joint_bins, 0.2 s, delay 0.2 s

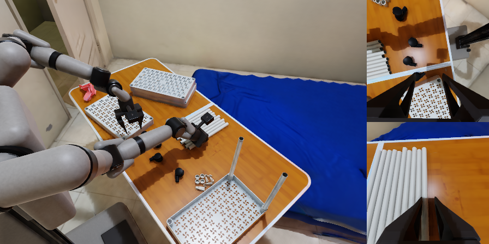R joints -1 -34 5 -71 -31 40 3, 607 -5 29, 67 3 -74, 4 -100 -1, 27. L joints -32 72 -53 -132 -2 28 -58, 335 138 138, -7 -35 -94, -99 17 1, 58. Camera 134 -507 860, 40 56 -73, 82 -58 0

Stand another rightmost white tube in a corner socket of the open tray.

126 128 130 132 128 125 129 73 128 128 128 128 128 128 128 164
